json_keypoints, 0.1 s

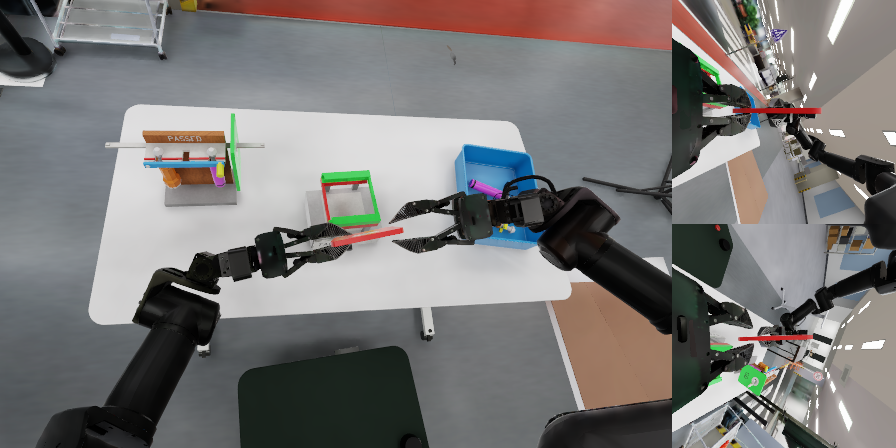R 388 -54 268, 0 96 -26, 93 10 36, 31. L 396 32 236, 9 -99 6, -93 -11 -35, 8. Camera 176 188 850, 37 -21 -91, -16 -97 16
{"right": {"points": [388.5, -170.1, 299.9, 364.7, -56.8, 259.2, 412.0, -51.8, 277.6]}, "left": {"points": [385.4, 151.2, 228.5, 383.2, 30.4, 231.3, 409.4, 33.5, 241.2]}}

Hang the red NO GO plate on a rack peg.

{"right": {"points": [388.6, -176.4, 301.6, 364.3, -63.1, 260.7, 413.0, -58.0, 279.7]}, "left": {"points": [403.6, 168.5, 214.5, 414.4, 48.6, 218.6, 432.9, 52.2, 225.1]}}
